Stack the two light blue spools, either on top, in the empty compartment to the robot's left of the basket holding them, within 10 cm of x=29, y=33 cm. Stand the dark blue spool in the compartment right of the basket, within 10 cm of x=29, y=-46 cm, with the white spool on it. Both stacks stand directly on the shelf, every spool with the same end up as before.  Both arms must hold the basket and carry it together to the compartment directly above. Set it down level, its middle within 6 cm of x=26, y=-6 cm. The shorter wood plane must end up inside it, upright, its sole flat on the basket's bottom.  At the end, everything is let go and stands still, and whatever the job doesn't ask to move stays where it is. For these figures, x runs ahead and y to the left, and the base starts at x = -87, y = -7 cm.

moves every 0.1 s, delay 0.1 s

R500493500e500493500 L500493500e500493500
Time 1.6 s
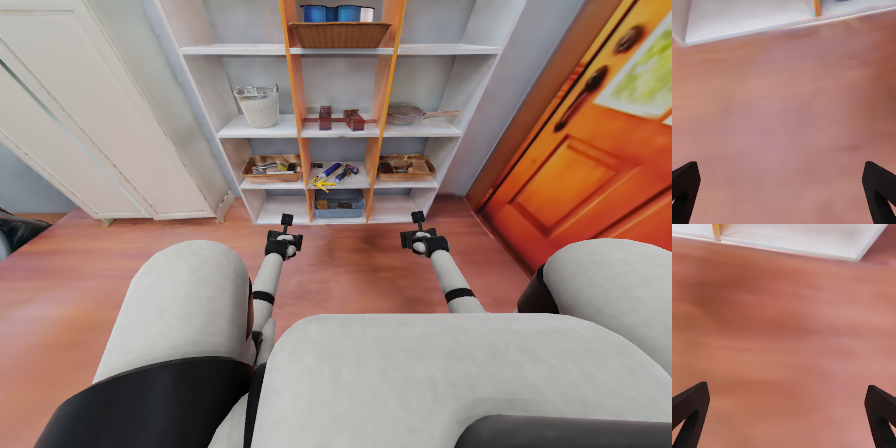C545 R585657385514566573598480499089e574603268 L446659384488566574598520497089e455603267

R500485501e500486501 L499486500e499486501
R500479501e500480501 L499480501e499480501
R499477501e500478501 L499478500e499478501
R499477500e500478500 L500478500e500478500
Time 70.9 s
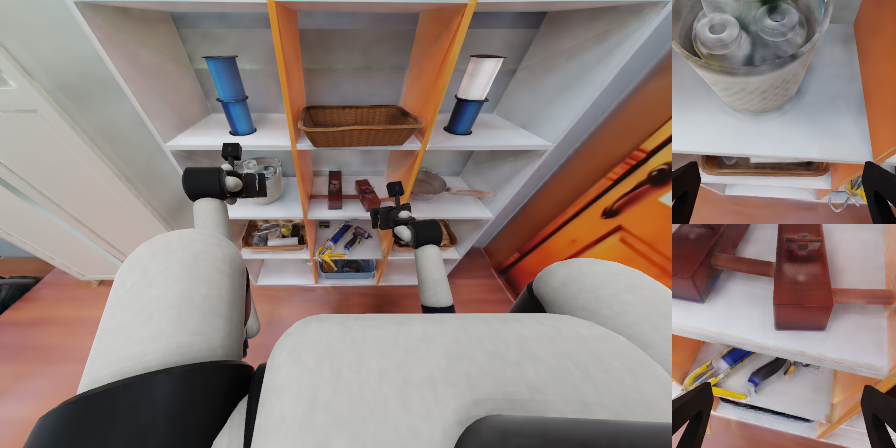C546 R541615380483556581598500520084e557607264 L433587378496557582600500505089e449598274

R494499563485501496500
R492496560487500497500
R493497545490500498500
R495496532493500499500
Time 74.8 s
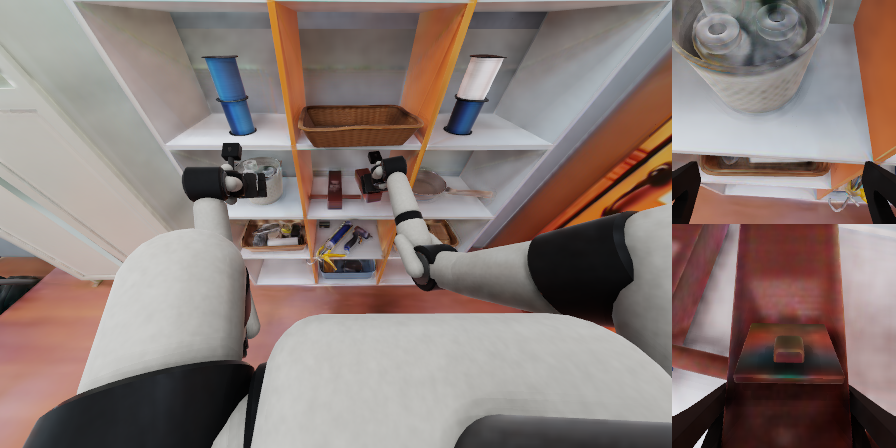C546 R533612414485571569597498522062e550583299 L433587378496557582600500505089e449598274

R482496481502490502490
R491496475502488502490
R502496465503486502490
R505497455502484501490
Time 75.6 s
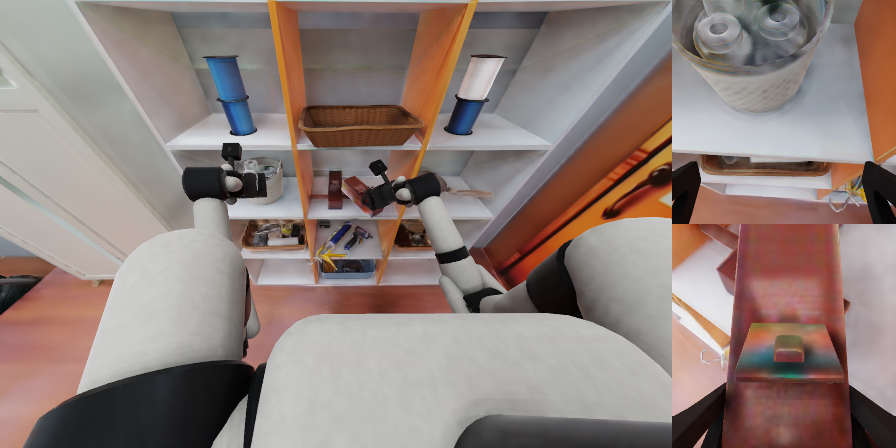C546 R530607384453565559579501562062e576596280 L433587378496557582600500505089e449598274

R505496441503478502490
R505495450502481501490e542491465
R502490460503487503490e529494471
R501482469505492505490
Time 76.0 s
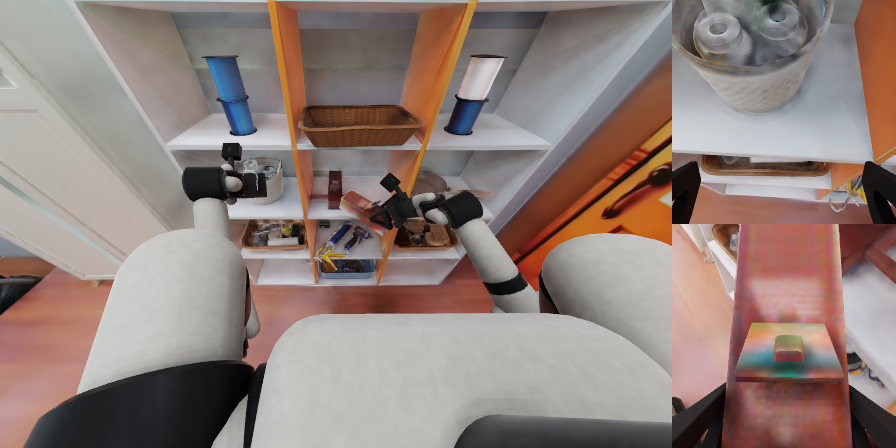C546 R533604360436562545557500582062e597592264 L433587378496557582600500505089e449598274

R500479477505495508490
R501479482504497507490
R505481487504500505490
R503482488504499504490e543425498
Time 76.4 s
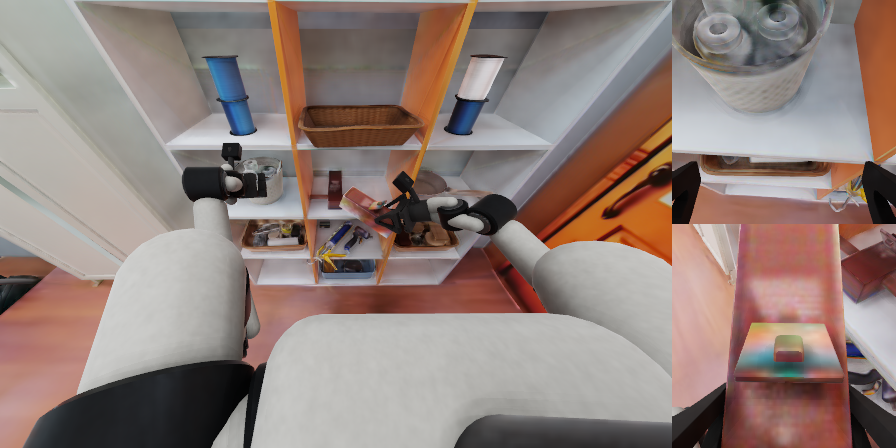C546 R533596354428552545554502584062e610581258 L433587378496557582600500505089e449598274

R503489494503499501490
R501497497
R498500499
R497499499
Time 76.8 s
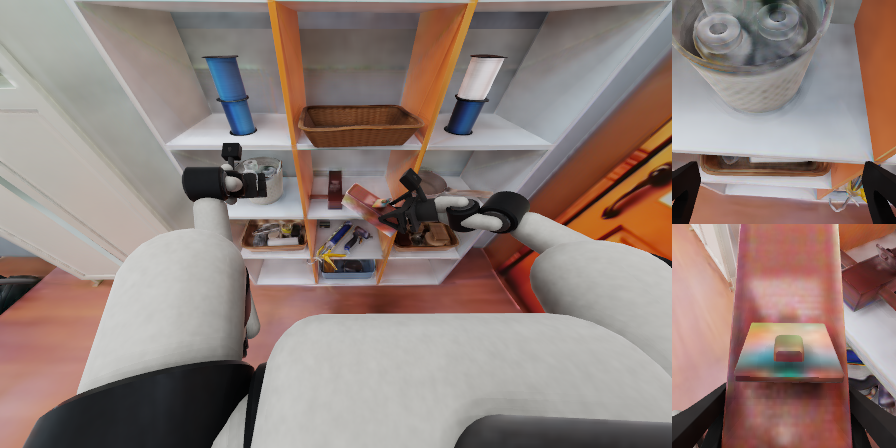C546 R534593352427550546553500585062e620564258 L433587378496557582600500505089e449598274

R497499499
R498498500
R498498499
R498499499
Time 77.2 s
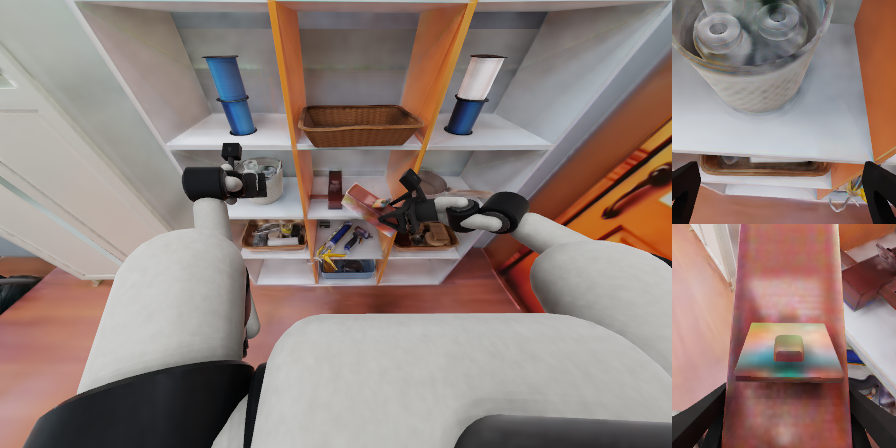C546 R534592351427550546553500585062e620564258 L433587378496557582600500505089e449598274

hold
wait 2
R500493500e500494500 L500493500e500493501
R500486501e500487500 L500486500e500486501
R500480501e500481500 L500481500e500480501
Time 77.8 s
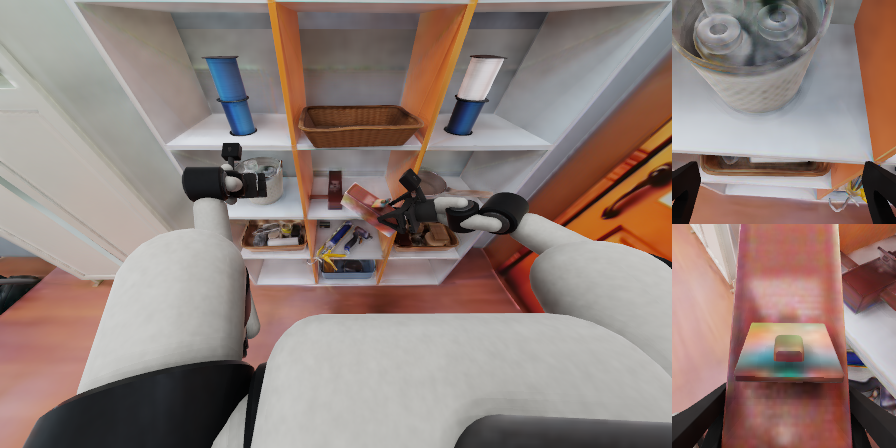C546 R534592351426549546553500585062e619564258 L433587378496557582600500505089e449598274

R500477501e500479500 L500479500e500478501
R500477501e500478500 L500478500e500477501
R500477501e500478500 L499478500e500477501
R500477501e500478500 L499478500e500477501
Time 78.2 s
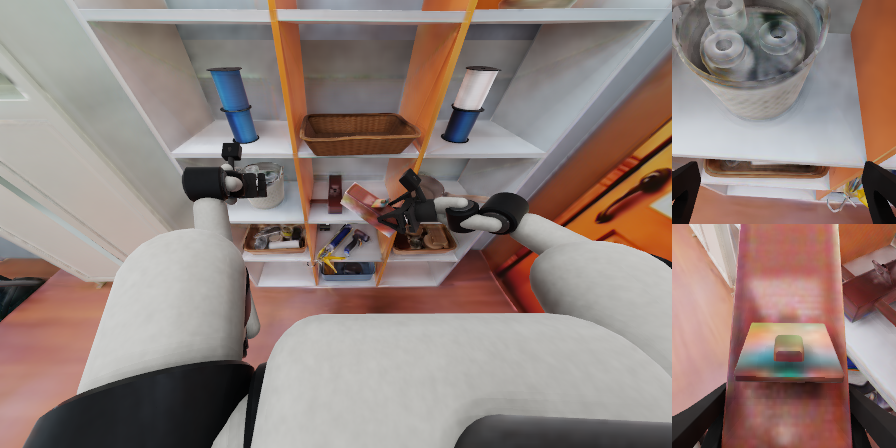C546 R532591352426549547553500584062e617563258 L431586379496557582600500505089e447597275

R500477501e500478500 L500478500e500477501
R501478501e500478500 L500478500e500477501
R501479500e500478500 L500478500e500477501
R501479500e500478499 L500478500e500478501
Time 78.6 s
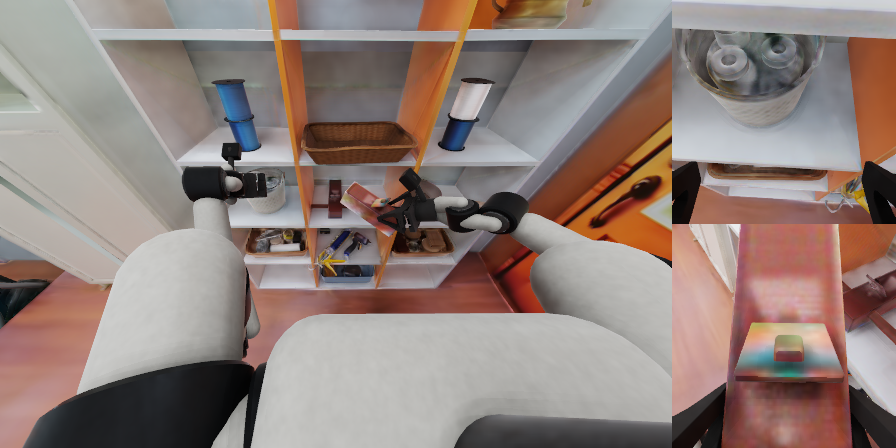C546 R536590351426549547553500585062e621563257 L435586377496557582600500505089e451597273

R501479500e500478499 L500478500e500478501
R501479500e500478499 L500478500e500477501
R501479500e500477499 L499478500e499477501
R501479500e500477499 L499478500e499477501
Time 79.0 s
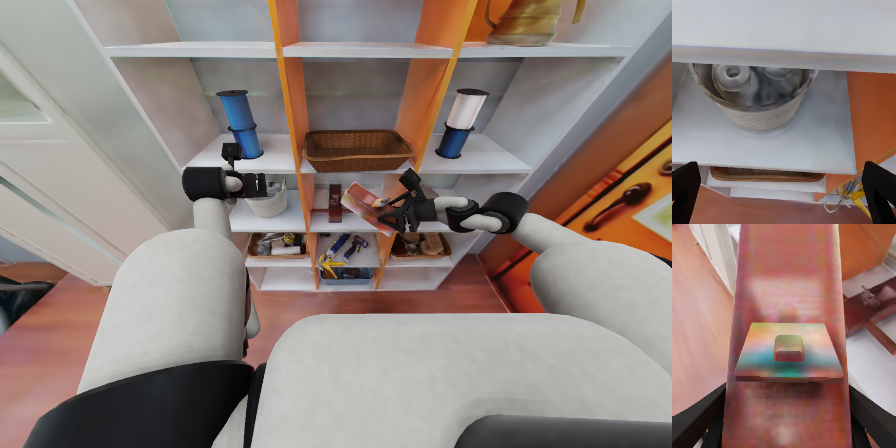C545 R536591351426549546553500585062e622564257 L435586377496557582600500506089e452598273

R501479500e500478500 L500478500e500478501
R501479500e500478499 L501479500e500478501
R501479500e500478499 L500479500e500478501
R501478500e500477499 L500478500e500477501
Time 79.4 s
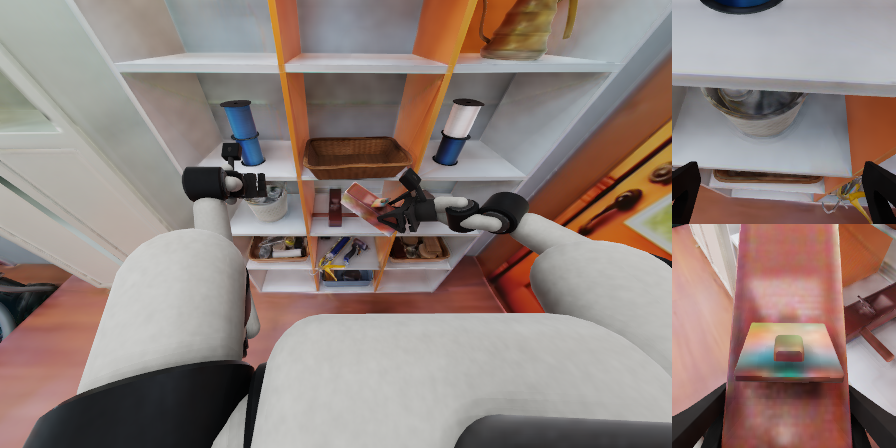C545 R530592351426549547554500584062e615564257 L429587378496557582600500505089e445598274

R501478500e500477499 L500478500e500477501
R501479500e500477499 L500478500e500477501
R500479499e500478499 L500478500e500477501
R500479499e500478500 L500478500e500477501
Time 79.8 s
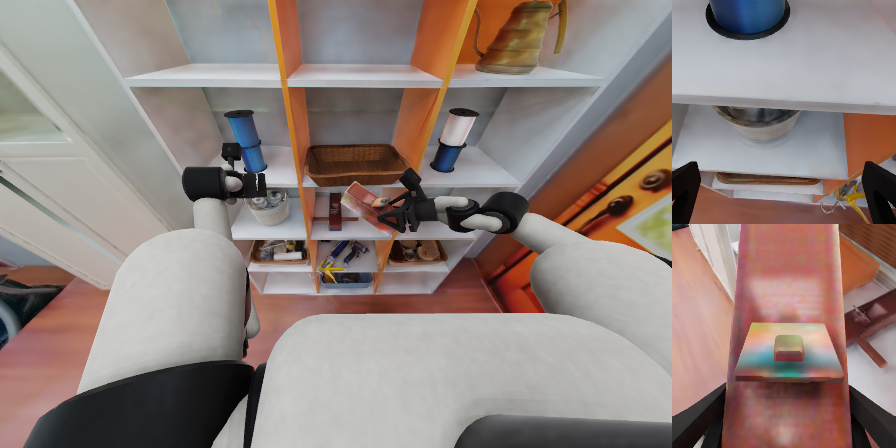C546 R535593350426549547553500585062e620566256 L434589376496557582600500505089e450600272

R500480499e500478500 L500478500e500478501
R500480500e500478500 L500478500e500478501
R500479500e500478500 L500478500e500478501
R500481500e500480499 L499481500e499480501
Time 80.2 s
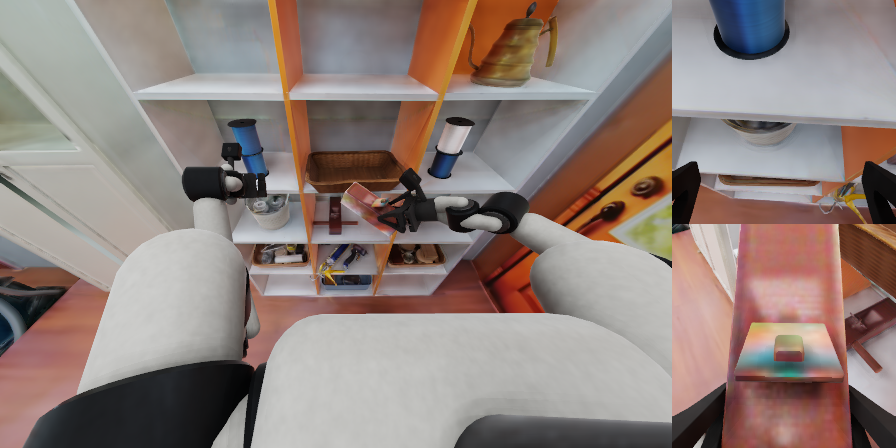C546 R533589351426549546553500585062e619562258 L431585377495557582600500506089e448596273

R501488500e500487499 L500488500e499487501
R501495500e500494499 L501496500e500493500
R500498500e499499498 L499498499e501495499
R499498500e498500498 L499498499e501495499
